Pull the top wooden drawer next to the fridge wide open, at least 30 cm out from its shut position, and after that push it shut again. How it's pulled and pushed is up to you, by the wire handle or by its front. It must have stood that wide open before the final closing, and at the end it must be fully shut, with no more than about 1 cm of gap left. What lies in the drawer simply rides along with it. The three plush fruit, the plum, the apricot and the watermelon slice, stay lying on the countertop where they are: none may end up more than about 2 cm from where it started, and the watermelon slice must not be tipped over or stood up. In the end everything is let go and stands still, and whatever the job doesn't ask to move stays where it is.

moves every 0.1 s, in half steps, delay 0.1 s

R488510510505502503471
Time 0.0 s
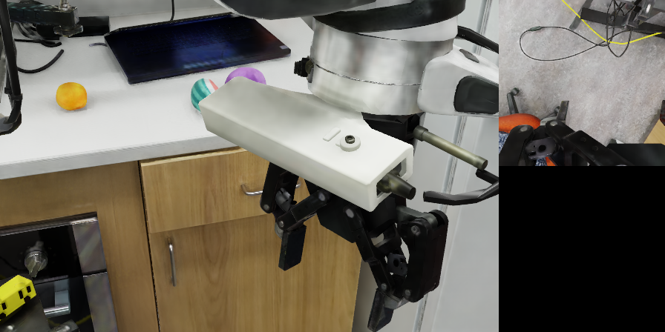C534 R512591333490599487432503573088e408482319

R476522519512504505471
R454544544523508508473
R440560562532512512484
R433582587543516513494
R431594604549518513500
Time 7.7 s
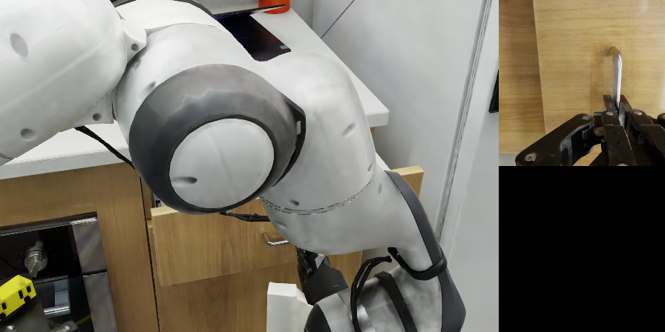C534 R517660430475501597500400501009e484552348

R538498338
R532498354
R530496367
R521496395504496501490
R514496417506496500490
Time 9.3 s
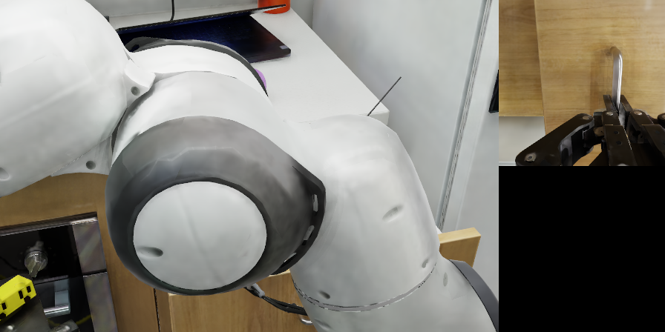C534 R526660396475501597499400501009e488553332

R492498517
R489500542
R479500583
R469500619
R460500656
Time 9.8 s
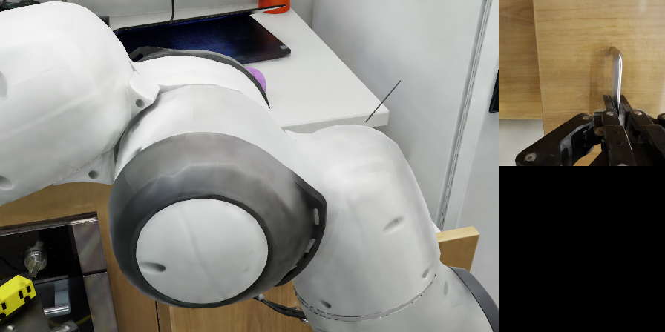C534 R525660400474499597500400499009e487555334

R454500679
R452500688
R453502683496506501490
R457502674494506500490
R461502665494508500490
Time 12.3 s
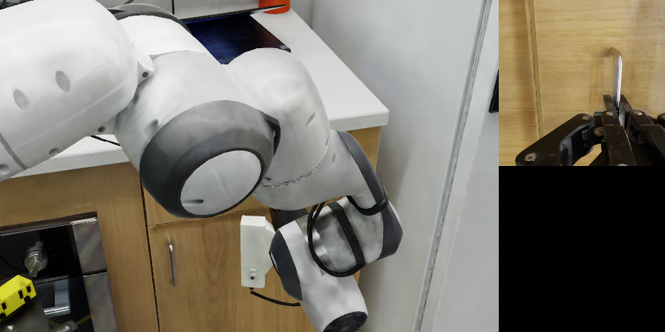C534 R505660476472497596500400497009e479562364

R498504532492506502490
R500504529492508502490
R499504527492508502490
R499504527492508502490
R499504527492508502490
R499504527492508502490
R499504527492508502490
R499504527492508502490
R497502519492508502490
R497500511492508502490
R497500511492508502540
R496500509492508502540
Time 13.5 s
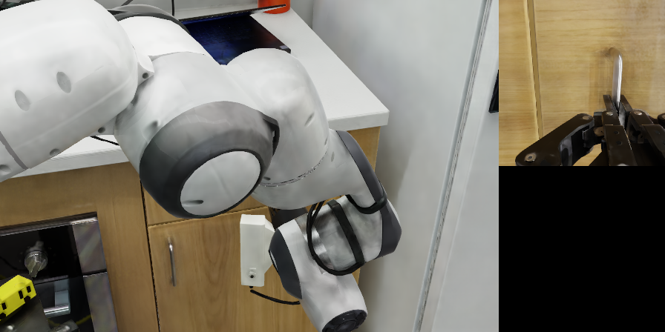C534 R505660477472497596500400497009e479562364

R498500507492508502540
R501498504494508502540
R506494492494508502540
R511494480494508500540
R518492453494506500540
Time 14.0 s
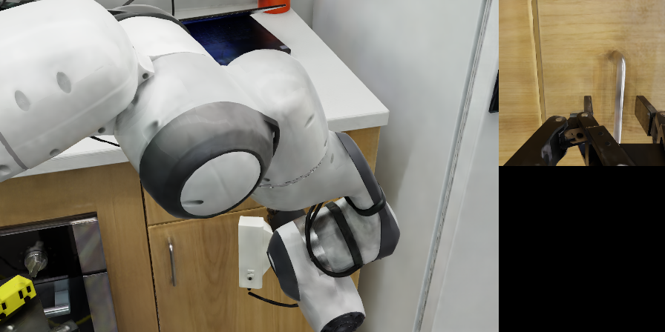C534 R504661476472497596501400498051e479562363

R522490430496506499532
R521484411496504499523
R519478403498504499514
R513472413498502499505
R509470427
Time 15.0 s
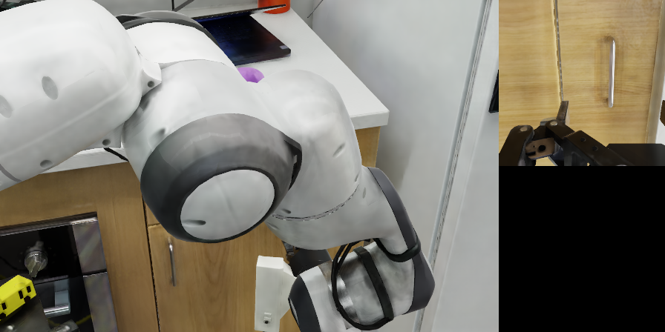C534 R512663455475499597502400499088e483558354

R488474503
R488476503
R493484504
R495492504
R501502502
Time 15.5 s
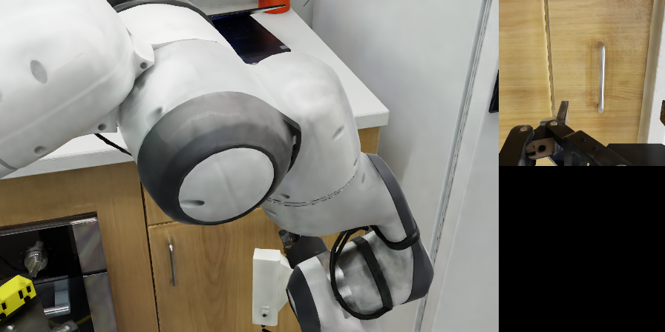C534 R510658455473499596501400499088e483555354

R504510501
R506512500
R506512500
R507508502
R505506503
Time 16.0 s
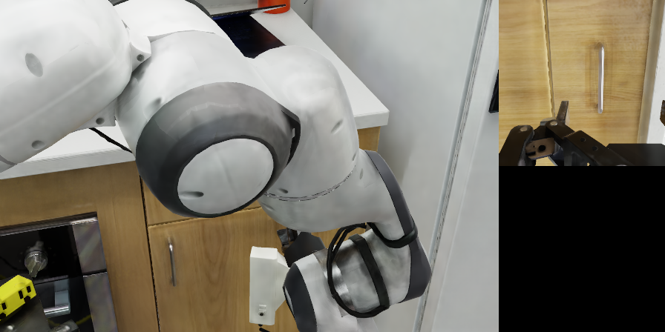C534 R510659455475500597501400500088e483554354

R503504503
R503504503
R503502503
R503502503
R503502503
R502504501
R502504501
R502504499
hold
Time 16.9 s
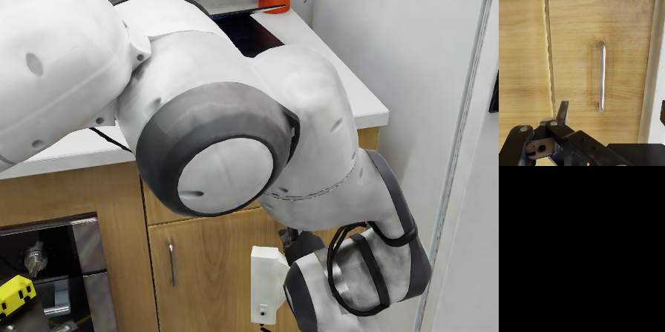C534 R510659455475500597500400500088e483554354

hold
hold
hold
hold
hold
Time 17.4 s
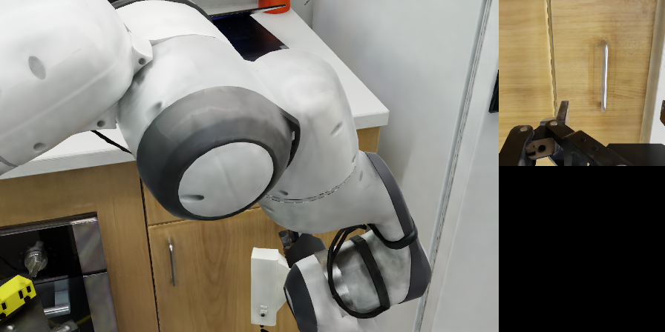C534 R510660455475500597500400500088e483555354

hold
hold
hold
hold
hold
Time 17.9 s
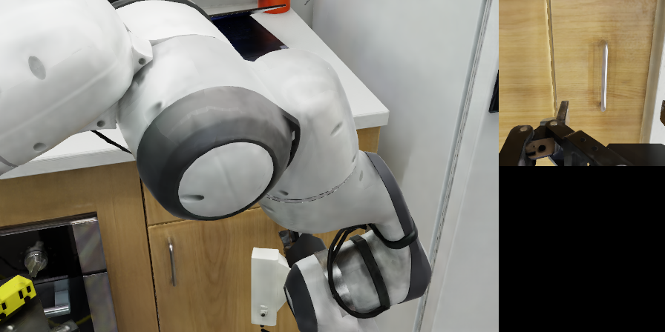C534 R510660455475500597500400500088e483555354

hold
hold
hold
hold
hold
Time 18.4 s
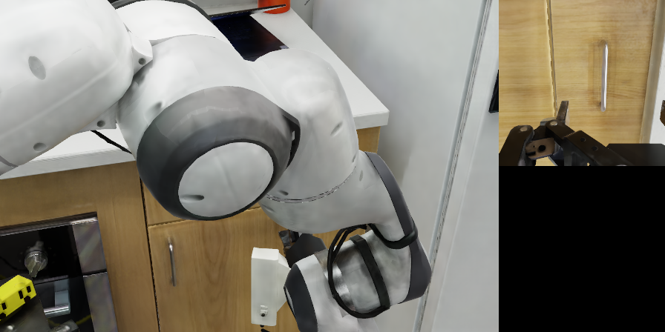C534 R510660455475500597500400500088e483555354

done
